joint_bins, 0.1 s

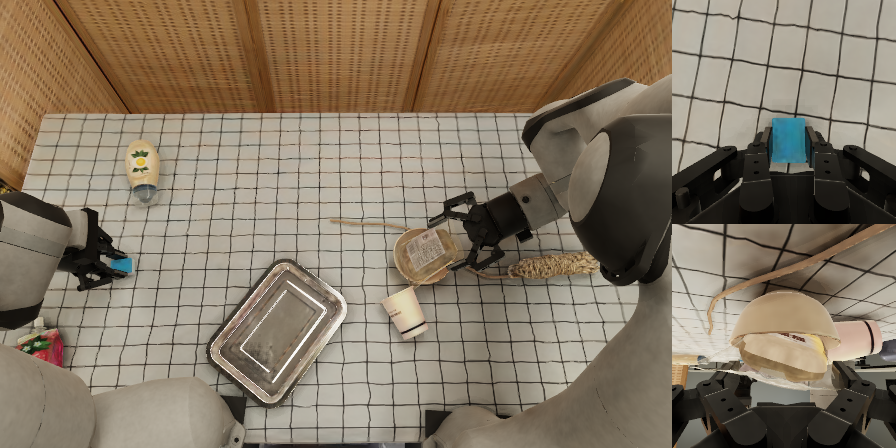R joints 2 24 -18 -135 50 98 -32, 352 -182 83, -34 82 -46, -92 -39 -1, 83. L joints 18 9 20 -155 -41 150 108, 286 453 30, 7 -29 -95, -97 -24 0, 28. Camera 62 5 866, 38 2 -93, 7 -100 1

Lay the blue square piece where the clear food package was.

127 128 129 128 127 128 128 255 128 118 128 126 141 124 118 1
